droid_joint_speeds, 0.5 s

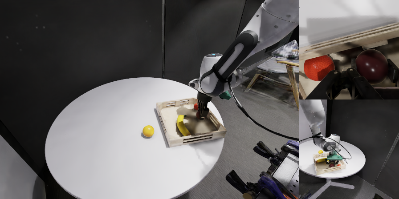R joints -7 40 1 -118 -2 158 -54, 573 -60 27, 0 0 -100, -76 65 0, 51. Camera 220 526 585, 68 -46 -57, -59 -81 -4

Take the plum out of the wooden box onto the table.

[0.02, -0.29, 0.02, -0.08, 0.01, -0.21, 0.05, 0.88]
